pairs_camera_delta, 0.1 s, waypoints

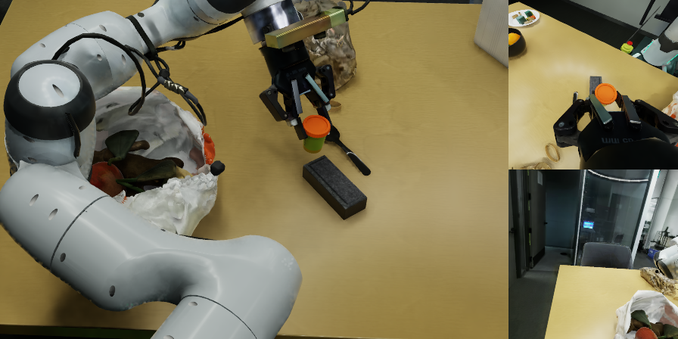R 103 -72 1209, 37 92 13, -84 39 -38, 49. Camera 967, 0 -68 -73

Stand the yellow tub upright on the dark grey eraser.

position x=+10 y=-10 z=+4 rotation rx=-4.2 ry=+3.0 rz=-2.1 grip=-40
